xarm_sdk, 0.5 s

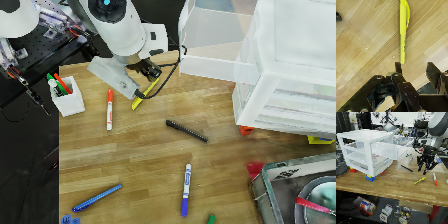R 484 131 97, -8 25 -96, -99 -9 6, 36. Camera 860 -186 777, -32 35 -88, 73 68 1
arm.set_servo_cartesian([483.9, 131.3, 97.4, 176.5, 15.0, -85.7])
arm.set_gripper_position(377)

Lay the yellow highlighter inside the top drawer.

arm.set_servo_cartesian([485.8, 129.5, 92.9, 180.0, 11.1, -82.0])
arm.set_gripper_position(374)
